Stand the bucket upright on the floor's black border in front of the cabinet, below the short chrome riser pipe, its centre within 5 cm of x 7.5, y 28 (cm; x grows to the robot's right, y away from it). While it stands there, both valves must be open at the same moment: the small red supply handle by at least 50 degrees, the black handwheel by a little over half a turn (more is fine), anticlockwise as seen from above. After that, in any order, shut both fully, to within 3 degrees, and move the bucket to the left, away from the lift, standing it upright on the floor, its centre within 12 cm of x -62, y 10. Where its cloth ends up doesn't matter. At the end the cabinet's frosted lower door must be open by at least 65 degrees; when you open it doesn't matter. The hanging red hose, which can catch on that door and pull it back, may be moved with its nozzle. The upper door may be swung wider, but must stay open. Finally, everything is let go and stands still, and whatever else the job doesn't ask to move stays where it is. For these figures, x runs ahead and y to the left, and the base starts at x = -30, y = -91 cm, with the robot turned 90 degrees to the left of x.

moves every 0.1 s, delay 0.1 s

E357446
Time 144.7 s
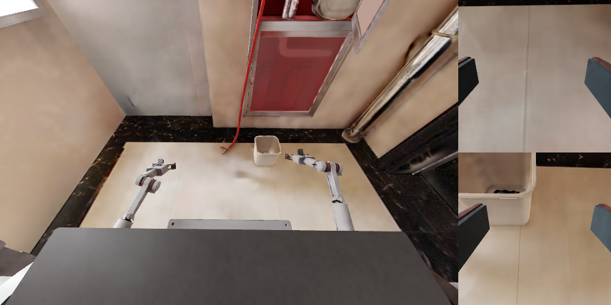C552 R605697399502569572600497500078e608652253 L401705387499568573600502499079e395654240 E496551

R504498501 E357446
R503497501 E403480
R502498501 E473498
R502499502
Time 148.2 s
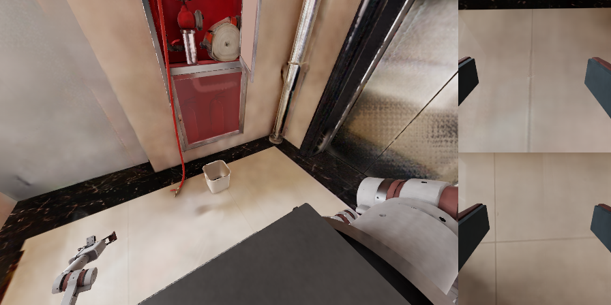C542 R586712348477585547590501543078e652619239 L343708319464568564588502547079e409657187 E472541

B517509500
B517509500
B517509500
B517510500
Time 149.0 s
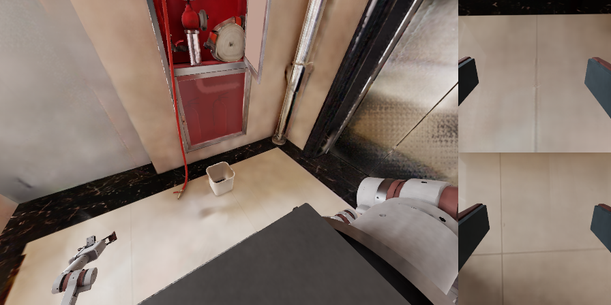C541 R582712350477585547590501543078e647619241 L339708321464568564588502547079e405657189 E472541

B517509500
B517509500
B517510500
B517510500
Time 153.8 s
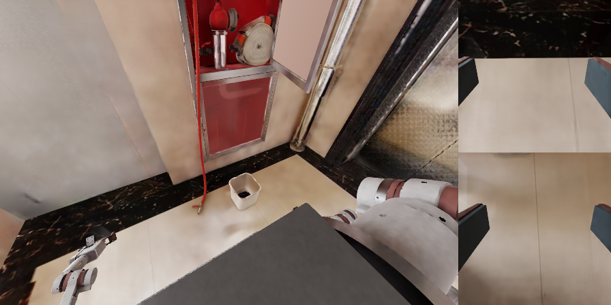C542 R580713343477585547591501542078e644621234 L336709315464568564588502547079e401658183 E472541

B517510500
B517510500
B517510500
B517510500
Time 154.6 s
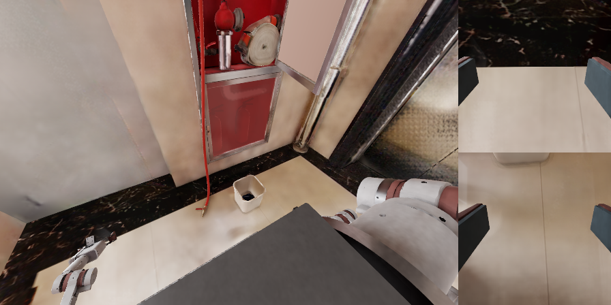C541 R584713348477585547590501543078e649620238 L341708318464568564588502547079e406657186 E472541

B517510500
B517510500
B517510500
B517509499
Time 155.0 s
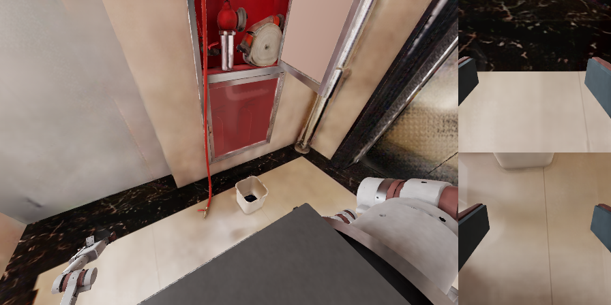C542 R580713347477585547591501542078e645621237 L337709319464568564588502547079e402658187 E472541

B517509499
B517509500
B517510500
B517510500
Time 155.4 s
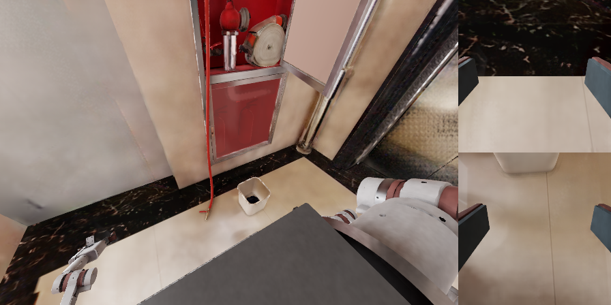C541 R589713347477585547591501542078e654621238 L346709320464568564588502547079e411658187 E472541

B517510500
B517510500
B516510500
B516509499
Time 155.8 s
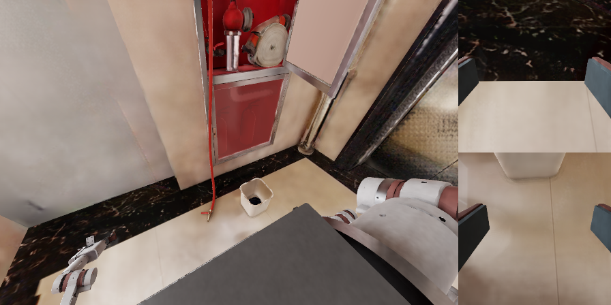C542 R582713350477585547590501543078e647621241 L338709321464568564588502547079e404658189 E472541

B516509500
B517509500
B517510499
B517510500
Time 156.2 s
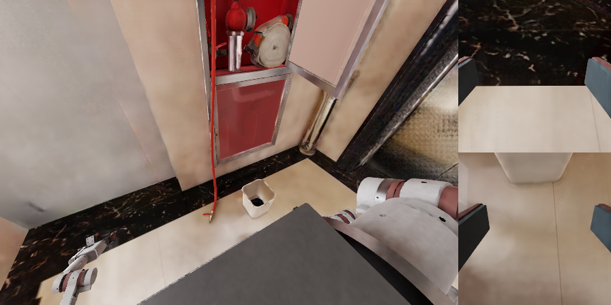C542 R580718347477585547591501542078e644625237 L337713319464568564588502547079e401662187 E472541

B517510500
B517510499
B517509500
B517509500
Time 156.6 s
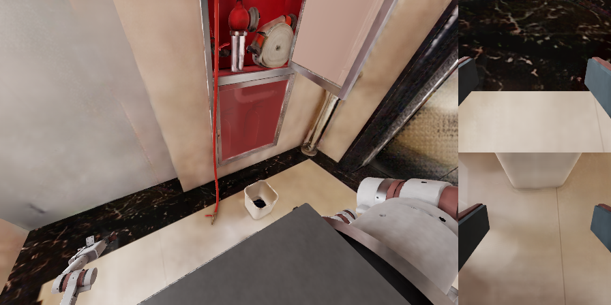C541 R586709354476585547590501543078e652616245 L343704323464568564588502548079e410653191 E472541

B517509499
B517510500
B517510500
B517510500
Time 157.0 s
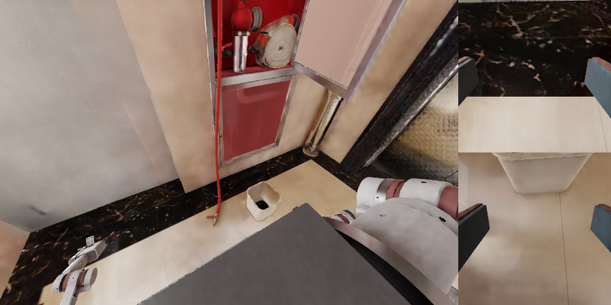C542 R584713349477585547591501543078e649621240 L340709320464568564588502547079e406658188 E472541

B517510500
B517510500
B517510499
B517509499
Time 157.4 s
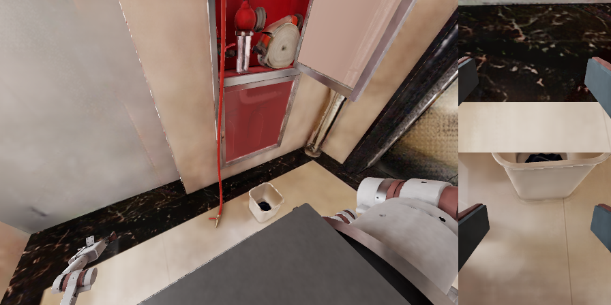C542 R586710351476585547590501543078e652618242 L343706320464568564588502548079e410655189 E471541

B517509500
B517509500
B517510500
B517510500
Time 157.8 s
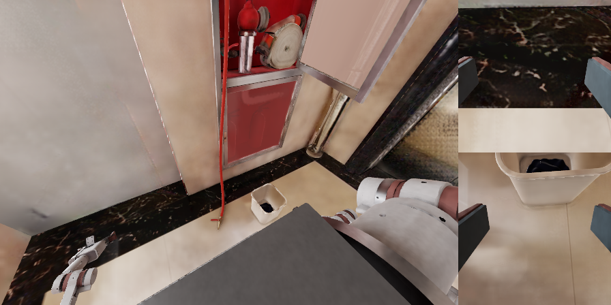C541 R581713356476585547590501544078e648620248 L339708323463568563587502549079e407657192 E471541

B517510500
B517510500
B517509499
B517509499
